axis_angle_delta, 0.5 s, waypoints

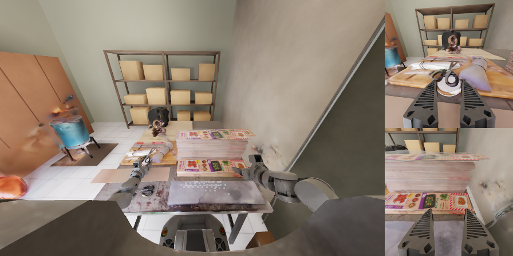R 246 -298 166, 77 -1 -64, -1 -100 0, 99. L 436 403 30, 93 13 -34, 14 -99 1, 77. Base. Camera -237 23 718, 88 -2 -47, -1 -100 1

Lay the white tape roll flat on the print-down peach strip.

right gripper: 10.0
left position: 0.5 0.1 1.4; rotation: -0.15 0.99 0.00 14.8; gripper: 7.0
base: 0.0 0.0 0.0
